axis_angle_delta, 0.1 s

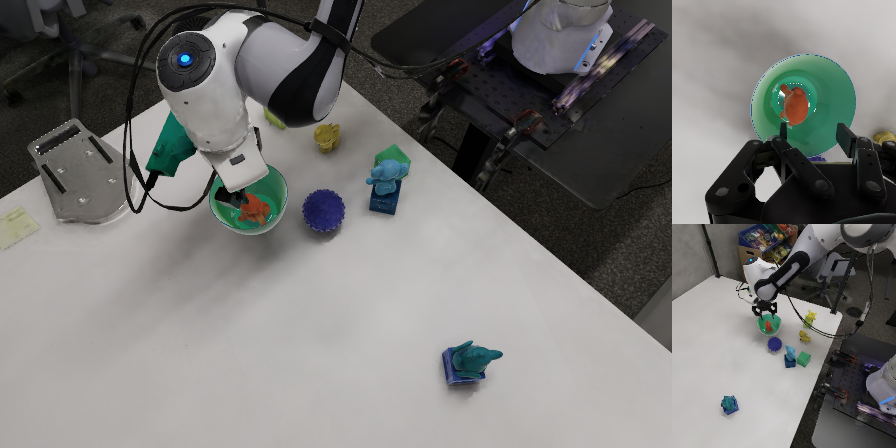R 635 -187 130, -10 -10 -99, -85 -50 13, 60. Camera 805 234 826, -30 -33 -90, -73 69 -1

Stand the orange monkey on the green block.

position: 1.2 -0.2 -1.9; rotation: 0.68 0.59 -0.43 2.3
